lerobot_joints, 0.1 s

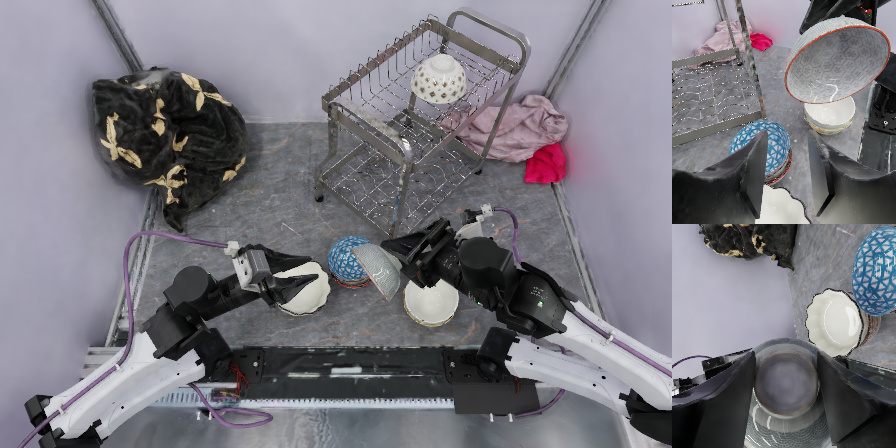R joints 56 38 45 -28 15 86, 158 -77 277, 70 62 -35, -14 -35 -92, 50. L joints -49 21 26 0 17 1, 126 85 276, 40 -91 8, -92 -40 -3, 32. Camera -170 9 954, 50 3 -87, 1 -100 -3
{"right_j1.pos": 56.1, "right_j2.pos": 38.1, "right_j3.pos": 44.8, "right_j4.pos": -28.2, "right_j5.pos": 14.6, "right_j6.pos": 86.2, "right_grip.pos": 57, "left_j1.pos": -49.4, "left_j2.pos": 21.1, "left_j3.pos": 25.5, "left_j4.pos": 0.1, "left_j5.pos": 16.6, "left_j6.pos": 1.2, "left_grip.pos": 36}

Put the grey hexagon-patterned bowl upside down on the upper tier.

{"right_j1.pos": 53.6, "right_j2.pos": 38.2, "right_j3.pos": 51.1, "right_j4.pos": -29.8, "right_j5.pos": 14.0, "right_j6.pos": 77.1, "right_grip.pos": 10, "left_j1.pos": -53.1, "left_j2.pos": 29.3, "left_j3.pos": 31.9, "left_j4.pos": -12.0, "left_j5.pos": 14.3, "left_j6.pos": 6.4, "left_grip.pos": 37}
